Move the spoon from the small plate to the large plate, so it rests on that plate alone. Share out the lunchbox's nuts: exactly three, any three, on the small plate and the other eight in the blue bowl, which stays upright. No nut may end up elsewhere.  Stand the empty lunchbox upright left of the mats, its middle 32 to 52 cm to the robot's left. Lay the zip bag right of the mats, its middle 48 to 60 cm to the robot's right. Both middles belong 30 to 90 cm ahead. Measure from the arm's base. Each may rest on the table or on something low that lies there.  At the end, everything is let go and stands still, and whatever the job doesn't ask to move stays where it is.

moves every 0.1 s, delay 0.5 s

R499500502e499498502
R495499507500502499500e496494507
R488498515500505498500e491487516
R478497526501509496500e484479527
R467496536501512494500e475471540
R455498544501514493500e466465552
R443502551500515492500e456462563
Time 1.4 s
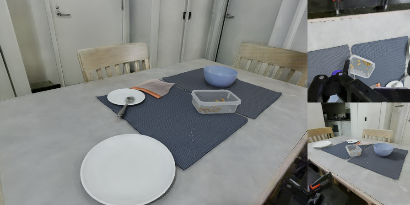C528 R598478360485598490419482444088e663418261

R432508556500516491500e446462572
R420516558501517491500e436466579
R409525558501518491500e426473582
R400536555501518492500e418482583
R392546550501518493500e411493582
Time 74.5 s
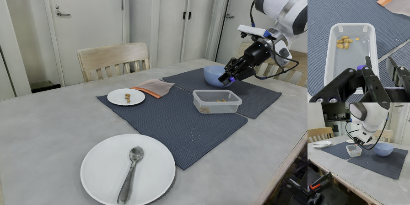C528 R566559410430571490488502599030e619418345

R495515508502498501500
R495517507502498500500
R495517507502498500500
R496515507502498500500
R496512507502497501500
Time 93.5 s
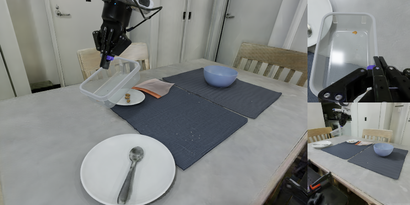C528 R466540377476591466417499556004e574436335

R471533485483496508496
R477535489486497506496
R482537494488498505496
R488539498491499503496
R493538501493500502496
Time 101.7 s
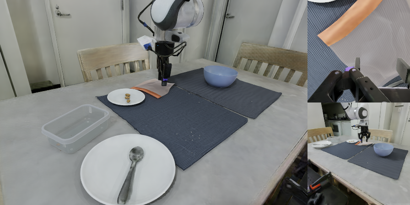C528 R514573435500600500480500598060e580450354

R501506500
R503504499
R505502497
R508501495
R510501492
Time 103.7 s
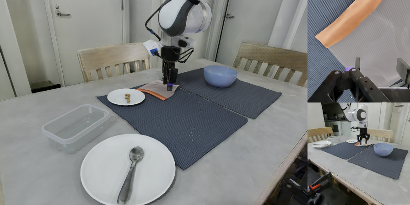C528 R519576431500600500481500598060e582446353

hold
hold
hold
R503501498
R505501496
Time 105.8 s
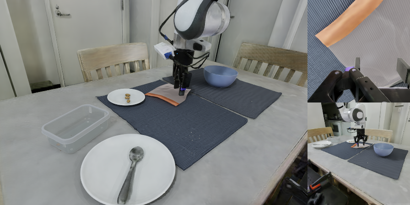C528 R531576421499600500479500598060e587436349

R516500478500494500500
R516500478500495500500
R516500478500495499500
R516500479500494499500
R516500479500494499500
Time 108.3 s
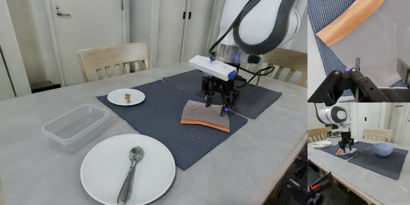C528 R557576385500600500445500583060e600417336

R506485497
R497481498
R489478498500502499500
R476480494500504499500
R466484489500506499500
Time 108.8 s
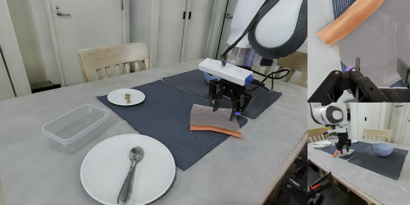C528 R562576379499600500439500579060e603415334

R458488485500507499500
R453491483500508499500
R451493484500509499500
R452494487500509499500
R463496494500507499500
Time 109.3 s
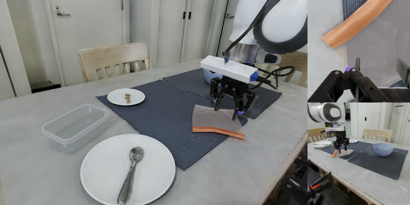C528 R561573375499600499438500578060e604413330

R466498497500507499500
R469499498500507498500
R469500498500507498500
R471500499500506498500
R474500501500506499500
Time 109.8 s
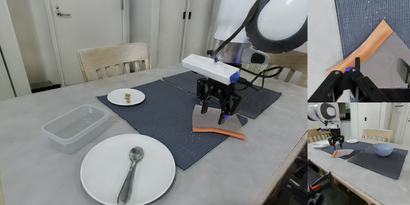C528 R547571366499600500442499582060e600412326

R477499503500505499500
R479499504500505499500
R480499503500505498500
R480499503500505498500
R479499502500505498500
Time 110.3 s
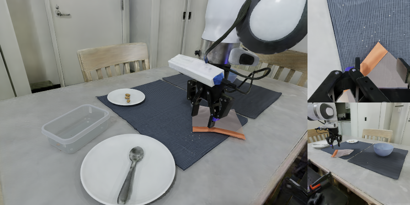C528 R539570361499600500445500584060e597413325

R480499503500505499500
R483499505500504499500
R486499506500504499500
R488499507500504499500
R488499507500504499500
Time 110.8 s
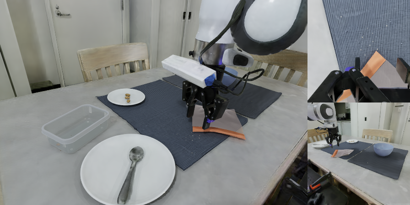C528 R535571360499600500447500585060e595414324

R488498507500504499500
R488498507500504499500
R489499506500503499500
R493500504
R497501502
hold
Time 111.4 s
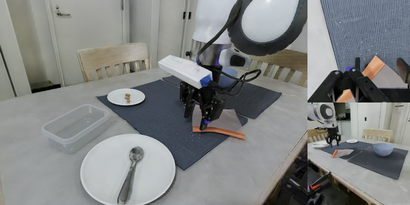C528 R533571359499600500448500585060e594414324

R502500501
R502500500
hold
hold
hold
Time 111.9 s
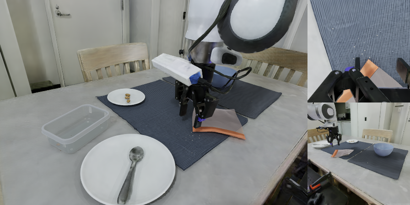C528 R530570361500600500450500587060e592415325

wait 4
R504504498500498500500
R507509496500497500500
R509513496500496500500
R509515497500496500500
R508514502501496501500
R508513505501497502500
R509510508502497502500
R510508509502498502500
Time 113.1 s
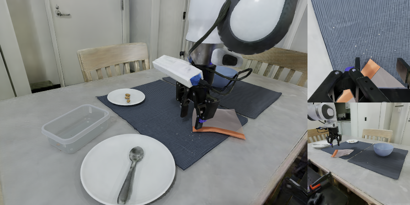C528 R531571360501600499450501587060e592416325

R513506512502498502500
R515504513502498502500
R519502515501497502500
R521501517501496502500
R526500520501495503500
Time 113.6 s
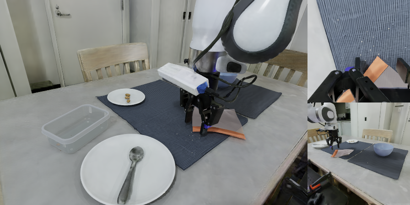C528 R535575360502600498449502586060e591417327

R530500522502495503500
R534499523502494503500
R537500522501493502500
R538500523501493501500
R538500523501493501500
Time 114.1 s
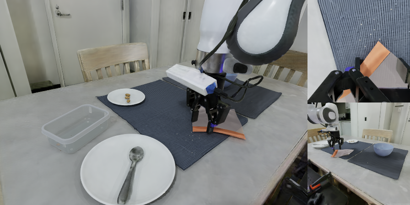C528 R541577364502600498448503585060e592417329

R537501523502493502500
R536501523502493502500
R536501523502493502500
R536502524501492501500
R536502525501492501500
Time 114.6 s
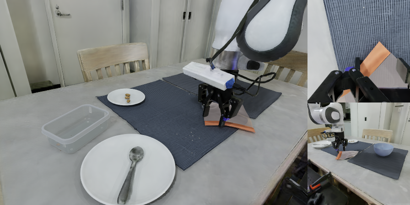C528 R553577373502600498444502583060e597416332

R535502525501493501500
R534503526501494501500
R533503527501495501500
R531503528501496501500
R530504529501497501500
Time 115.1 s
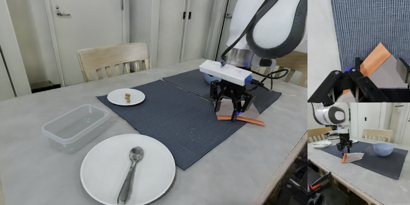C528 R565577382501600499439502579060e603416336

R529504530501497501500
R529505530501497501500
R529505531501497501500
R529506531
R530506531
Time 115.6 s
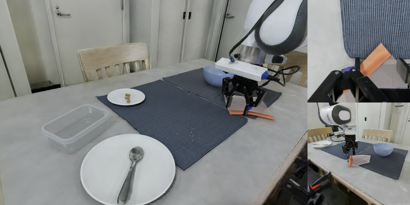C528 R580577392501600499437502577060e610416340

R530507530
R529506529
R528506529
R528506529
R528506530
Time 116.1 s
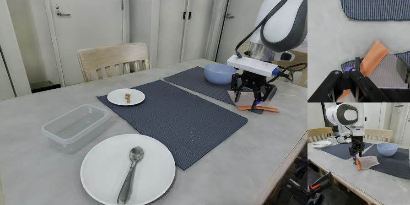C528 R590577402500600500436500577060e615417343

R528506530
R528507530
R528507530
R528507530
R528506530
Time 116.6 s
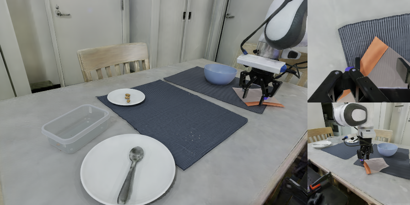C528 R602577412501600501436500577060e620419347

R527506530
R527507530
R527507530
R527507531
R528507531
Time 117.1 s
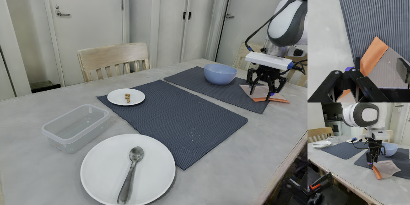C528 R614577422501600501435500576060e626422351

R524501528
R521496525
R517488523
R514482521
R517487526
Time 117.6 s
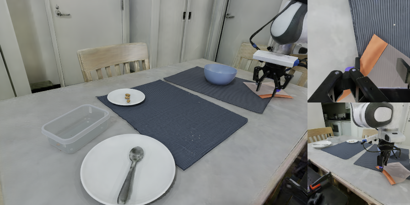C528 R626577432502600501435501576060e631425354

R521494529
R517499523
R517506524
R516509523
R515510523
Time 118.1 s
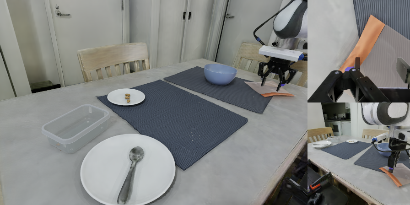C528 R634573440501600500435501576060e635427356

R513509521
R511508518
R510508516
R509507514
R508506513
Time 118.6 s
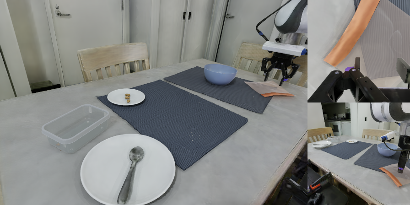C528 R641571448501600500435501576060e637430358

R508506512
R508506512
R508506511
R507506509
R505506506
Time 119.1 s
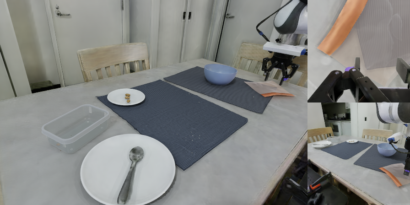C528 R644572453501600500435501576060e639433361

R504505504
R503505503
R503504503
R503504503
R502504503
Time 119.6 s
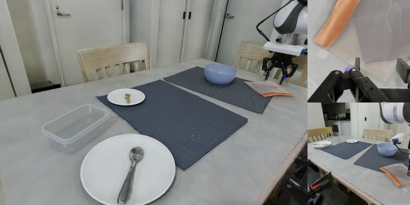C528 R646573456501600500435501576060e640435362

R501504502
R500502501
hold
hold
hold
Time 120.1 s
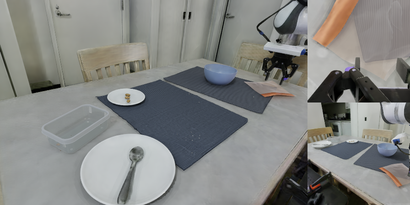C528 R647573456501600500435500576060e640436362

hold
hold
hold
R494492493
R488485487
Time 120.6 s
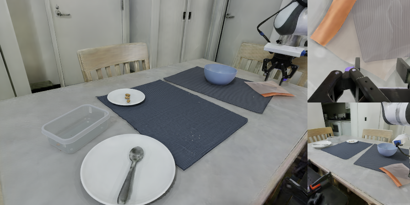C528 R647574457499600500435500576060e641437363

R479484476
R473484465
R470487457
R469490454
R469492454502501499500
R470493454
R471493455503501498500
R471492455503502498500
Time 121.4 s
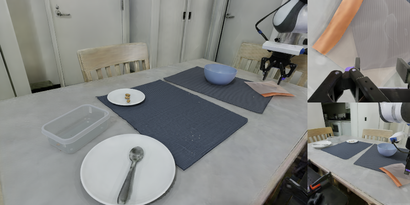C528 R640572452499600498433500574060e639433360

R472493456503502498500
R473493458503501498500
R479499466503501498500
R485503474504501498500
R495508486504502499500
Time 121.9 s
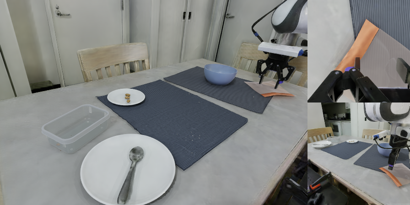C528 R630572439498600497432501574060e635426355

R502510495504502498500
R508509502503502498500
R510510506503501498500
R510510509503501498500
R511510511504501499500
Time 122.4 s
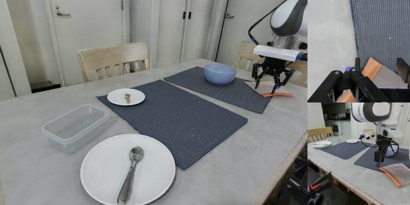C528 R620573427498600497432501573060e631422351

R512509514504501499500
R514508515503500499500
R516506517503500499500
R518505518503499498500
R519504518503499498500
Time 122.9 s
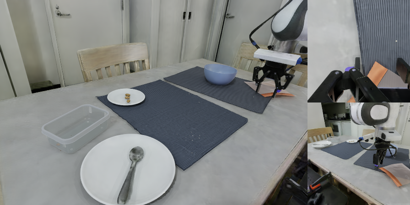C528 R621576426499600497433502574060e631423352

R519504517
R518504517502501499500
R519504516501502499500
R519504516501502499500
R519503515500503499500
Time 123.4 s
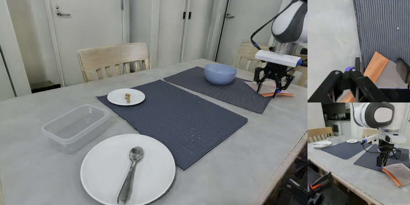C528 R626578430499600498434500575060e633426355

R518503514500503499500
R518503514500503499500
R518503514500504499500
R518503514500504499500
R518503513500504499500
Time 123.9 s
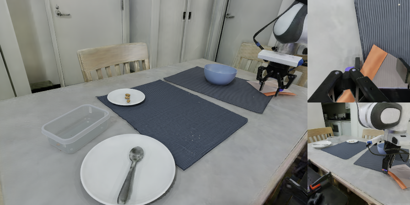C528 R631578435499600500436499577060e635428356

R518503513500504499500
R517503513500505499500
R517503513500505500500
R516496512500504500500
R515490511500503500500
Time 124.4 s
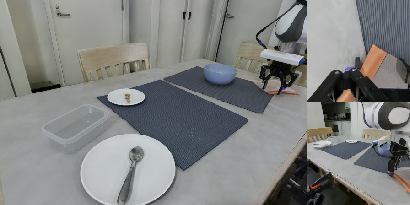C528 R637578440499600500439500579060e637430358

R516483513
R517479515
R522484520
R525490524
R520496519
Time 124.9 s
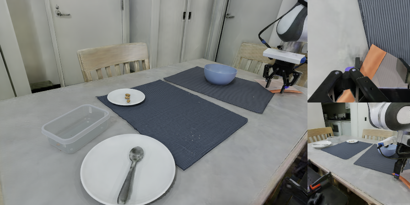C528 R643577444500600500442500582060e639432359

R519503521
R517507520
R516508521
R514507518
R512506516
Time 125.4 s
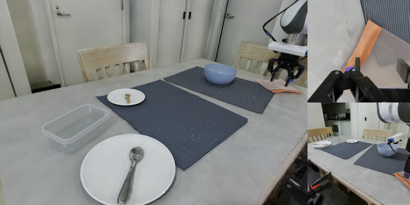C528 R651571451500600500443500582060e642433359

R510505514
R509504512
R509504511
R509504510
R509504510
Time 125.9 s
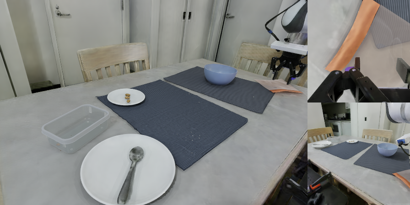C528 R656572456500600500443500582060e644436362

R508504509
R506504507
R504503505
R503503503
R503503502
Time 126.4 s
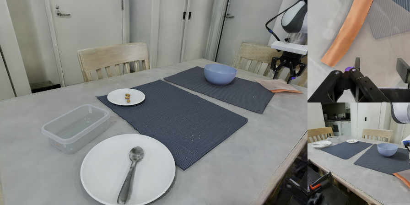C528 R658572460500600500443500582060e645439363

R502503502
R502503501
R502502501
R502501501
hold
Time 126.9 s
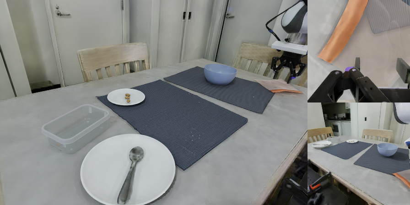C528 R660573462499600500443500582060e646441364

hold
hold
hold
hold
R499502500
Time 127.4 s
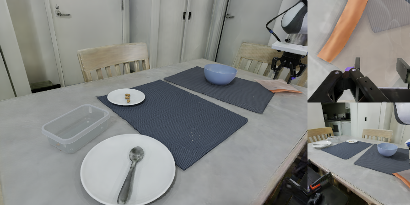C528 R660573462499600500443500582060e646441365

R500504499
R500505499
R500507500
R500507501
R500507502
R502506502
R503505503
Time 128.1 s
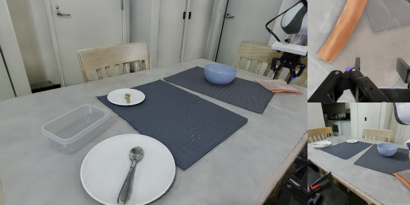C528 R660574462499600500443500582060e645442365

R506504503
R508504503
R512504503
R515504503
R518504504
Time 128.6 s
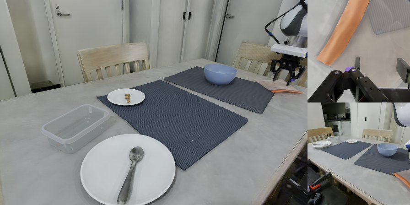C528 R660576461499600499443501582060e646443366

R521505503
R523505503
R524505503
R518505502
R513504501
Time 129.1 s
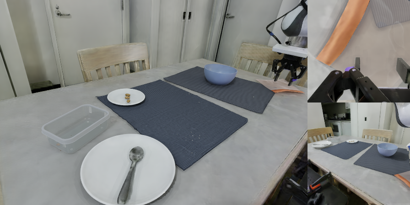C528 R663576462500600499443501582060e646444366

R507502500
R503500500
R502489500
R502478499
R501467499
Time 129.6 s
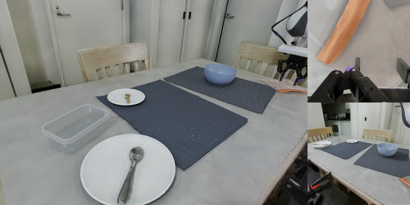C528 R670576464500600500443500582060e649445366

R500459497
R500466495
R499477494
R498489493
R498496492
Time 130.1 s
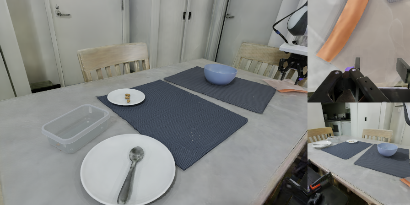C528 R672574465500600500443500582060e649445366

R498498492
R498498492
R498497493
R498496494
R499496497
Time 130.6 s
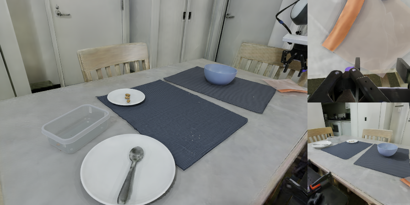C528 R672565466501600500443500582060e648441364

R500497498
hold
hold
R501501502
R501502503
